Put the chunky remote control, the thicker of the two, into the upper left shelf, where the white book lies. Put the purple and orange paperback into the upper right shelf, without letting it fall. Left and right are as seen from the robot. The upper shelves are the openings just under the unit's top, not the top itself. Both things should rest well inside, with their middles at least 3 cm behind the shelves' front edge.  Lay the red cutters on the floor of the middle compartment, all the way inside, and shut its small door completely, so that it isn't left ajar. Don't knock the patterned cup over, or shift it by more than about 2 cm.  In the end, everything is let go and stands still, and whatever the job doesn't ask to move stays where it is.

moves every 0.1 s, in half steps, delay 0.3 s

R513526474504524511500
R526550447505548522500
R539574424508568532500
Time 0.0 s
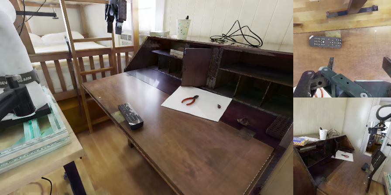C528 R469515397486599491447501585088e373413361

R554582412509578537500
R561586413509580537500
R564584416507582539500
R564584418506582541500
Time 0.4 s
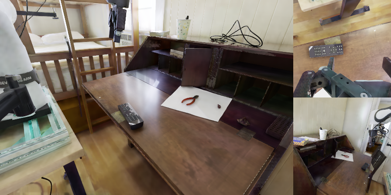C528 R471523388473596501471491595088e381412364

R564582418505582542500
R563582417507580543500
R564580416507580543500
R564582416508580545500
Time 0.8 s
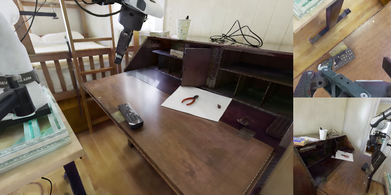C528 R478536375461590521515484598088e402414370

R564582416509578543500
R556590432509576543500
R548598446509572540500
R531610476509568537500
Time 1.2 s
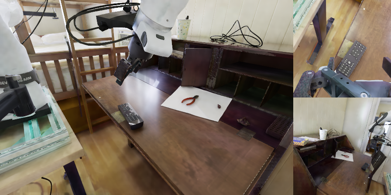C528 R485549363458580543556486582088e425423372

R521618499510564536500
R515582510507542526500
R514544511506524518500
R518508509504512511500
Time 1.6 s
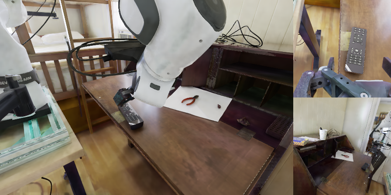C528 R489565356464571561583495556088e442435369

R521486509503508505500
R518480506503506502500
R513482506503506502500
R509486505
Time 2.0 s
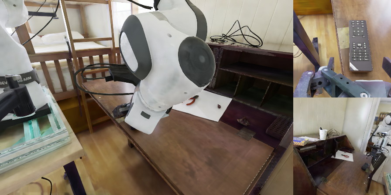C528 R489573357464568564587500549088e448442368

R505492504
R500496503
hold
hold
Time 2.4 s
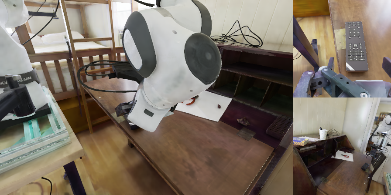C528 R491571357465567565588500547088e448442367

hold
hold
hold
hold
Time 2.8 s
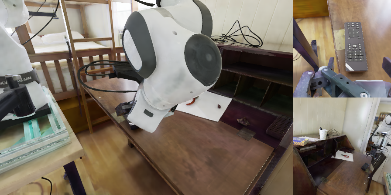C528 R491571358465567566589500546088e448442367

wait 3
R495534516
R494568531
R494594536
R495612532
R494610518
R494600508
R498572496498496496500
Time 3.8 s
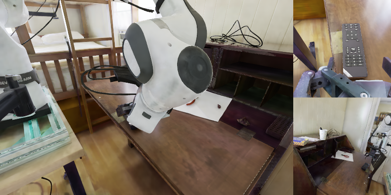C528 R490578364466565567589501545088e450444368

R506548489498496496500
R511530486497496495500
R512524484498496493500
R512522484498496493500
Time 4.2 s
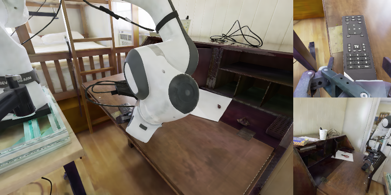C528 R488588367465565567589502545088e453449369

R511522486499496494500
R507520488
R503518492
R501512496
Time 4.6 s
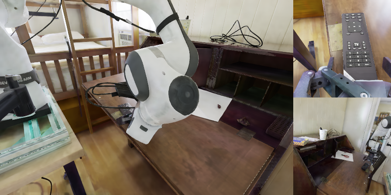C528 R489588366465566567589501545088e454450368

R501506498
hold
R502496501
R500496503
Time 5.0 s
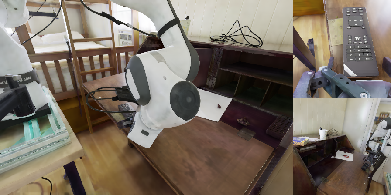C528 R489591365465566566589500546088e455452368

R499496502
R498496503
R498496503
R498496503
R499496502
R499496502
R499496502
R499496502
R499496502
R499496502
R499496502
R499496502
R499496502499500502460
R499496502499500502460
R497496500499500502460
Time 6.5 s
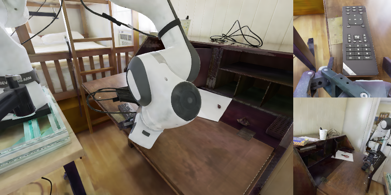C528 R490591365465566566589500546088e455452368

R496498502499500502460
R496498502499500502460
R497500500499500502460
R497500500499500502460
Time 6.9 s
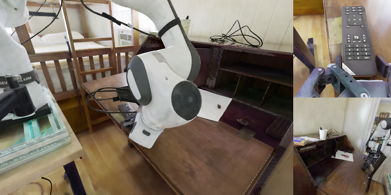C528 R490591365465566566589500546058e455452368

R498500499499500502460
R498500499500500500460
hold
hold
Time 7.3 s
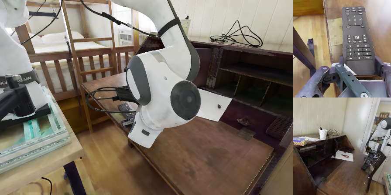C528 R489591365465566566589500546055e455452368

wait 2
R499462504
R500426510
R504392544498506499490
R507368575500514500490
R507384617500522500490
R505410649502530501490
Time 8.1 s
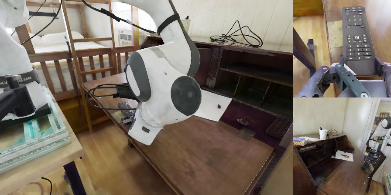C528 R490587366466567566589500546055e453449369

R508442667500536500490
R509464673500538500490
R511472674498538499490
R513472671498540499490
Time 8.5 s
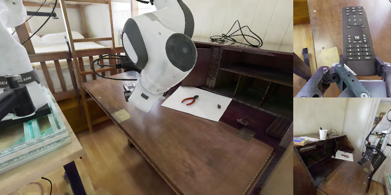C528 R493570386474566571594500534055e441435375

R517470666498540499490
R519466663500540500490
R520466661500540500490
R523466661500540500490
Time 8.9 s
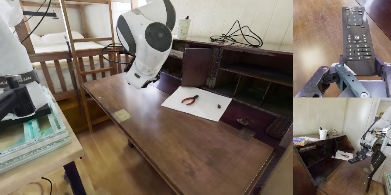C528 R495566414487566574599500517055e433428382

R523468661498540499490
R523470661498540499490
R525470662500540500490
R528472662500540500490
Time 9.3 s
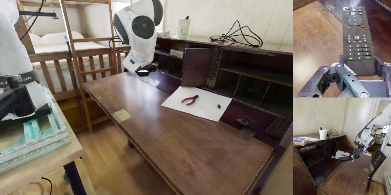C528 R498561440501566576600500498055e425424389

R535472665500540500490
R538474668500540500490
R543478671502540501490
R545488673500540503490
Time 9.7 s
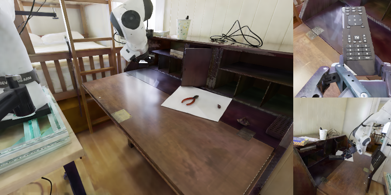C528 R499556466516566574598500480055e420423396

R548496675499540502490
R551502678499540502490
R545514630499530502490
R539524579499520502490
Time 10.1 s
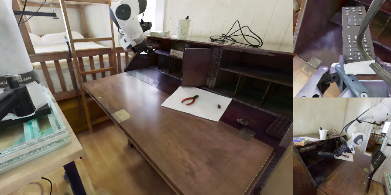C528 R501548491529565571593500462055e418426404

R536532531497512500490
R537528508497510500490
R532522502497508500490
R526518505498506499490
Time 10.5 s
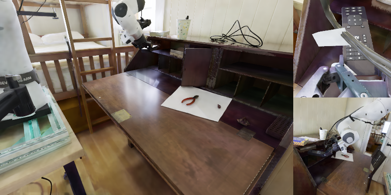C528 R502547506535565568588501453055e419431413

R519516505
R512512504
R505508504
hold
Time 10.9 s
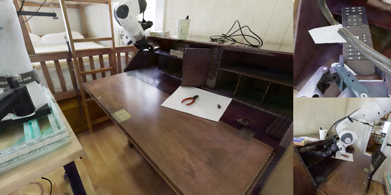C528 R506549506537565566587501450055e421433415

R496498502
R496496499
R496496499
R497496498
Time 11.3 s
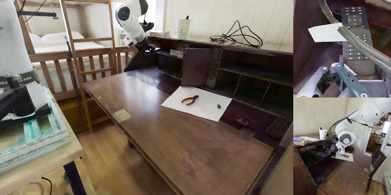C528 R507551507538565566587501450055e422435416

R497496498
R497496498
R497496498
R497496498
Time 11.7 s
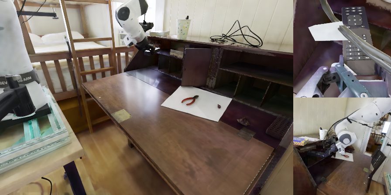C528 R507551507538565566587500450055e422434416

R497496498
R497496498
R497496498
R497496498
R497498498
R497500498
R497502498
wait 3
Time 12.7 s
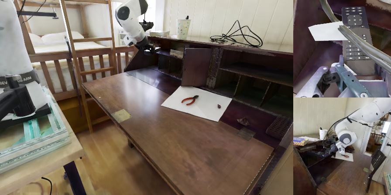C528 R506550507538565566587500450055e421434416

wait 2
R516500531
R534500563
R551502591
R563510611
R570522614
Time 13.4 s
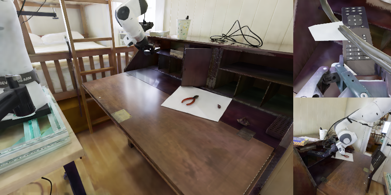C528 R507549508538565566587499451055e422435417

R576530611499506504490
R577534599502508504490
R575534592503508502490
R570534583505508504490
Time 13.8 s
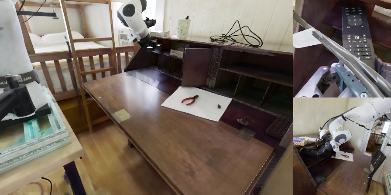C528 R511547521536566566588498453055e425441421

R566532578503508502490
R553536565503508502490
R539540557504504501490
R527536544
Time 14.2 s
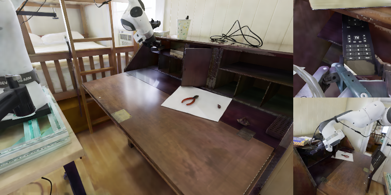C528 R520549533536566566588499452055e429452427

R522528530
R522520520
R518516516
R514516514
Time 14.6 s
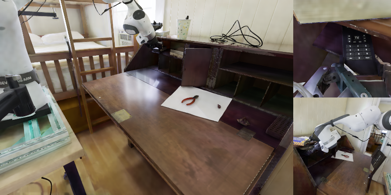C528 R523552538537566565587499451055e430458431

R512518514
R511518511
R508514509
R506508505
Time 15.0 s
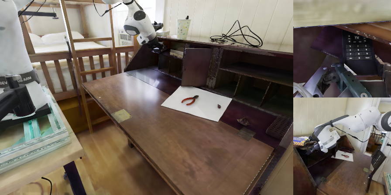C528 R524552539538565566587499451055e430459431

hold
hold
R497502498
R495502496
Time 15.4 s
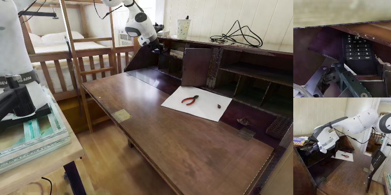C528 R526554541537565566587500451055e431462432

R495502496
R495502496
R495502496
R495502496
R495502496
R495502496
R495502496
R495502496
R495502496
R495502496
R495502496
R495502496
R495502496497500500520
R495502496497500500520
R497502498499500502520
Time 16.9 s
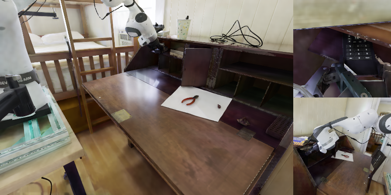C528 R526554541537565566587500451055e431463432

R500496500500502500513
R503490502500502500505
R505488504
R505488504
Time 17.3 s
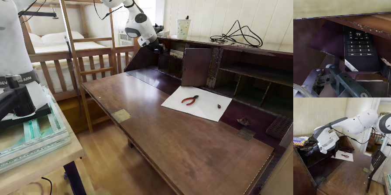C528 R525556540537566566587500451075e431462433

R503492502
R502494501
hold
hold
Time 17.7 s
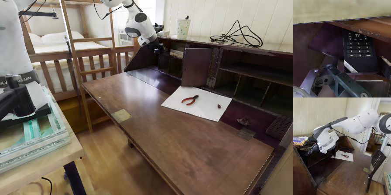C528 R525554540537566565587500450075e430462433

hold
R479488465
R459476429
R456470391
R466468402500500497500
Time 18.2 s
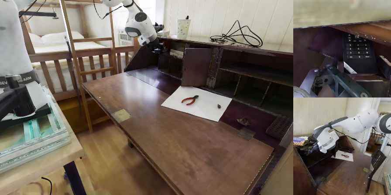C528 R525554540537566565587501450075e431460431

R470470382500502497500
R473482359498504496500
R471496337498504496500
R473498321500506497500
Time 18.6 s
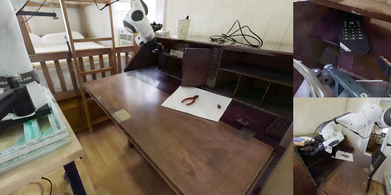C528 R521551526538565566586502448075e431450424

R477496313500506497500
R472494312500508497500
R470494316501506496500
R478498325502506497500
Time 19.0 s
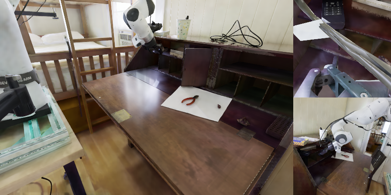C528 R520552502542565563583501444075e428439414

R490500335502506497500
R513508347501508496500
R532516360502508494500
R544522369501508493500
